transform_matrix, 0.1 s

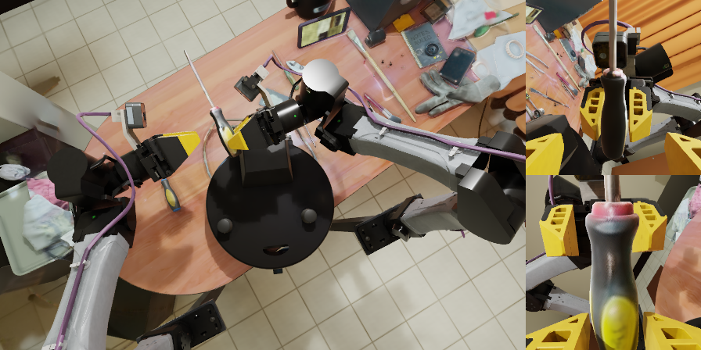R 314 -11 270, 3 100 -3, 44 -4 -90, 30. L 345 55 290, 6 -100 -3, -44 -5 90, 64. Camera 148 10 775, 16 -8 -98, -44 -90 0
right matrix: 0.899 0.438 0.027 0.314 -0.010 -0.041 0.999 -0.011 0.439 -0.898 -0.032 0.270; gripper: 0.030
left matrix: 0.895 -0.441 0.064 0.345 0.046 -0.052 -0.998 0.055 0.444 0.896 -0.027 0.290; gripper: 0.064

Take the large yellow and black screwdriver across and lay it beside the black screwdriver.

right matrix: 0.877 0.481 -0.023 0.307 0.025 0.002 1.000 -0.008 0.480 -0.877 -0.010 0.273; gripper: 0.000
left matrix: 0.872 -0.488 0.040 0.345 0.030 -0.027 -0.999 0.051 0.489 0.872 -0.009 0.297; gripper: 0.065
